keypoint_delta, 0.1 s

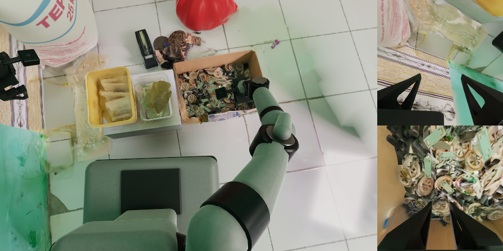R 230 934 302, 1 100 -1, -18 1 98, 36. L -520 682 255, -9 99 -6, 54 -1 -84, 89. Camera 985, 2 98 18, 100 -2 0

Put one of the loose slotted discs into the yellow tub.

R501496500499500507501499495 L500500500502500496497500504
